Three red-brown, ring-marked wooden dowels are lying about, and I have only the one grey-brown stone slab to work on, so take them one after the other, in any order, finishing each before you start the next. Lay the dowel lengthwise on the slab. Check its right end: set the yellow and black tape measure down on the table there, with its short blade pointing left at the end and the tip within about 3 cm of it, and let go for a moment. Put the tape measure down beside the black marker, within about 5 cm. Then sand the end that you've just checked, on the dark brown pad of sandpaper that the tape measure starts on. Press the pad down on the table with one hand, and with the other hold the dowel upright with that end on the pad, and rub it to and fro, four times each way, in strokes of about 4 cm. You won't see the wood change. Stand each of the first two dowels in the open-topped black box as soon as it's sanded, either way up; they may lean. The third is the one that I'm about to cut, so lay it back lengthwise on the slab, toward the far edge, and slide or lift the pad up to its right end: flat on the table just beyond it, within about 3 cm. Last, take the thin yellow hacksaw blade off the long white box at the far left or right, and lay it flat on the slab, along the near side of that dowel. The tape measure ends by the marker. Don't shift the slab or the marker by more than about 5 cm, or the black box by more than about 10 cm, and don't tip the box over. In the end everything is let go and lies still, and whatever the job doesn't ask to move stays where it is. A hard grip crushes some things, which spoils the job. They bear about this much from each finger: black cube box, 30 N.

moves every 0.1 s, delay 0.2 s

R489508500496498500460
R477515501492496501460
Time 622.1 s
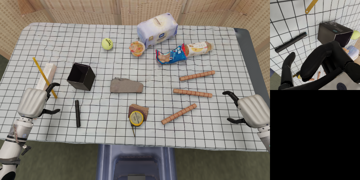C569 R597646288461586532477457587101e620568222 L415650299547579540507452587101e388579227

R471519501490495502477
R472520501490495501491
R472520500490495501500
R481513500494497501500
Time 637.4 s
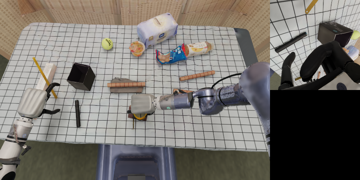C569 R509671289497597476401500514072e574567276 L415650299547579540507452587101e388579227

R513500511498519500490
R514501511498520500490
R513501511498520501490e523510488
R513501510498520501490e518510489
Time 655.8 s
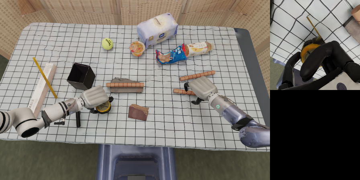C569 R567665306475596491465500594052e609563252 L460671296516596478578501563072e404565262

L467503497502507501490
L476508499502506500490
L484514498501504500490
L491519498
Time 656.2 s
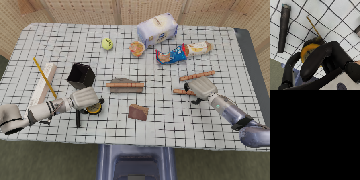C569 R567665306475596491465500594052e609563252 L449672295514597478583500555072e403567261

L497521499
L501513499500500499534
L502503500500500499534
L501500500500500500523
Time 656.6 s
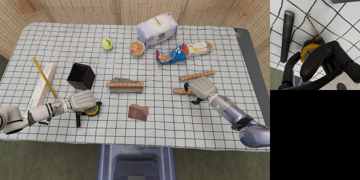C569 R567665306475596491465500594052e609563252 L445679294513597479585500553073e404574260

L500500500500501500506
hold
hold
hold
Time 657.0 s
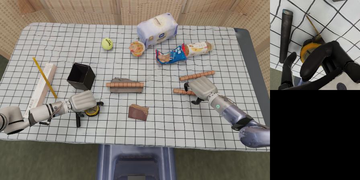C569 R567665306475596491465500594052e609563252 L445680294514597478585500553095e404575260

L500487500
L500474500
L504471508500495499460
L509475513499490498460
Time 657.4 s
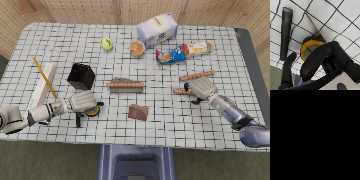C569 R567665306475596491465500594052e609563252 L446675293514597478585500552095e404571260

L516486517498486496478
L519495520498484496495
L522500519497483495500
L524501518496482494500
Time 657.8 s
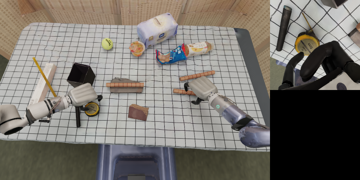C569 R567665306475596491465500594052e609563252 L451669300522596480574498567053e403565261

L523501518496482494500
L524501518496483494500
L524501518497483494500e503516499
L525501518497483494500e506517501
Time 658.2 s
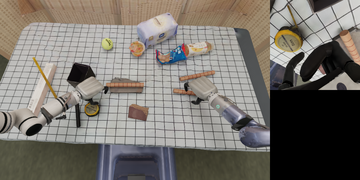C569 R567665306475596491465500594052e609563252 L459669307532593482557496582053e404568261

L524501517496482493500
L525500518496482494500
L525500519497483494500
L524500517497484494500
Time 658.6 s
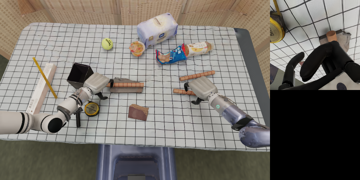C569 R567665306475596491465500594052e609563252 L468670315542590488535496594053e407574263

L515500511498490496500
L513499509499492497500
L510500511499491498500
L512499510499492497500
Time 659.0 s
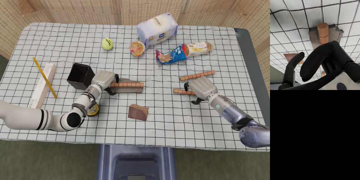C569 R567665306475596491465500594052e609563252 L476670321549587494515499599053e415579267

L508500509500493498500
L505500507500495499500
L505500505500496499500
L504499506500496499500
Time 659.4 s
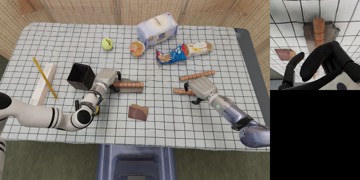C569 R567665306475596491465500594052e609563252 L479670324552585497506499600052e419581269

L505500505499496498500
L504500506500496499500
L504500506500496499500
L502499504
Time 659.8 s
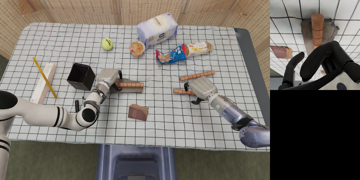C569 R567665306475596491465500594052e609563252 L481670326554584499501500600052e422583269

L500499502
hold
hold
hold
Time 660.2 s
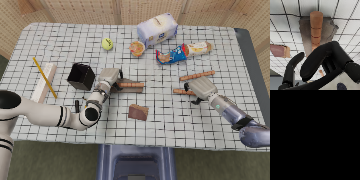C569 R567665306475596491465500594052e609563252 L482670327554584501499500600052e423584269

hold
L497509501
L495518500500502500500
L495523498
L497523498
L499514498500500500460
L500505498500500500460
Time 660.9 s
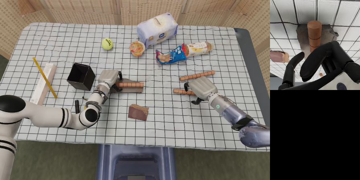C569 R567665306475596491465500594052e609563252 L481678327555584500500500600052e424588268

L500501500500500500480
L499500500500500500483
L499500500500500500483
L500500500500500500483
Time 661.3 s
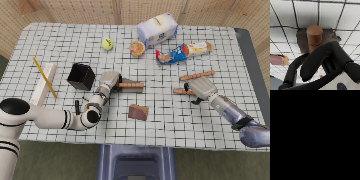C569 R567665306475596491465500594052e609563252 L481679327555584500500500600021e424589267

L500489500
L500478500
L499471503
L499470503
L499482502
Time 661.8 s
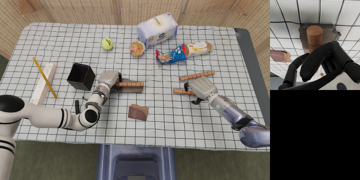C569 R567665306475596491465500594052e609563252 L481674326555584499500501600021e423586268

L500493502
hold
hold
hold
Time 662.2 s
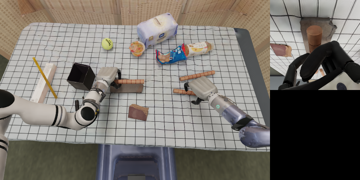C569 R567665306475596491465500594052e609563252 L481668327555584500500500600021e421581270

L501497498503503502490
L502494496505506504490
L503491492508509506490
L504489490511512508490
L505488489511513508490
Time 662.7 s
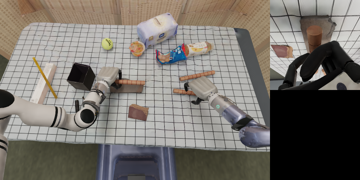C569 R567665306475596491465500594052e609563252 L482666326551586501506495600021e421581270

L505488489511513508490
L504487489512513508490
L504488489511512508490
L504488489511512508490
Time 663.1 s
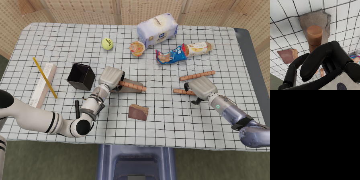C569 R567665306475596491465500594052e609563252 L484661321541591507526481595021e420580270

L506487489511513508490
L506487489511513508490
L505488489512513508490
L505489489511513508490
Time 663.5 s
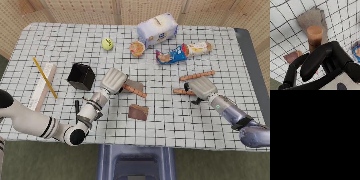C569 R567665306475596491465500594052e609563252 L486655316530594517548470582021e420579270

L506490488511513508490
L506491488512513508490
L507493487511513508490
L506495488512512509490
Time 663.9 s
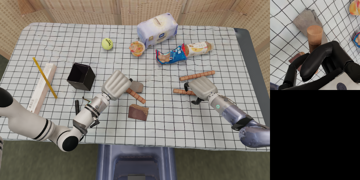C569 R567665306475596491465500594052e609563252 L488651312523594526565465568021e420577271

L506495489513511509490
R488502496499498502461 L507498487512510509490
R475503492497497505461 L507498487512510509490
R465504488497496506490 L506499489510509507490
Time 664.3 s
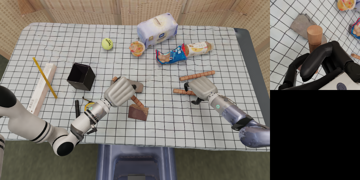C569 R566665306475596491464500593038e609563252 L490649307516590540580465549021e421577271

R464504488497496506500 L505500491509508506490
R464504488497496507500 L505500491508507506490
R478502494498497504500 L504500494504504503490
R477502493498497504500 L504500494505504503490
